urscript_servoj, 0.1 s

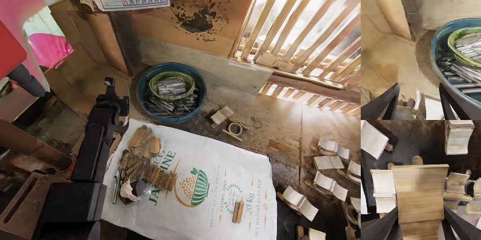R joints 60 29 -36 -106 -41 6 58, 112 -502 190, 7 -12 -99, -24 -97 11, 53. L joints 6 -8 0 85 1 -1 -33, 613 265 214, 85 6 -52, -1 -99 -13, 57. Torso joints 60. Base. Camera 218 24 726, 50 -1 -87, 0 -100 1
servoj([1.0556, 0.4993, -0.6223, -1.8559, -0.7157, 0.1037, 1.0168]) # right
rq_move(121) # right
servoj([0.1063, -0.1471, -0.0046, 1.4918, 0.0198, -0.0162, -0.5760]) # left
rq_move(110) # left
set_torso([0.060])
set_base([0.000, 0.000, 0.0000])

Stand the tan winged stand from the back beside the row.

servoj([1.0609, 0.4671, -0.6218, -1.8090, -0.7059, 0.0981, 0.9821]) # right
rq_move(225) # right
rq_move(107) # left
set_base([0.000, 0.000, 0.0007])
